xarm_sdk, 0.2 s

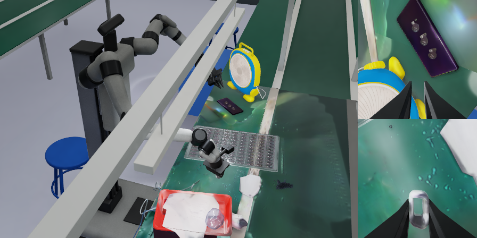R 557 -148 76, 15 32 -94, 92 -39 1, 22. L 384 549 125, 55 9 -83, -82 -13 -56, 15. Camera 825 -1459 1285, -27 78 -56, 94 33 0
right.set_servo_cartesian([557.3, -148.0, 76.5, 179.4, -20.5, 67.1])
right.set_gripper_position(206)
left.set_servo_cartesian([384.0, 549.4, 124.7, -145.8, 0.1, -81.0])
left.set_gripper_position(144)

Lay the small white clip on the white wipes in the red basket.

right.set_servo_cartesian([555.1, -149.4, 76.0, 180.3, -20.0, 66.7])
right.set_gripper_position(136)
left.set_servo_cartesian([384.0, 549.3, 124.6, -145.8, 0.1, -81.0])
left.set_gripper_position(154)
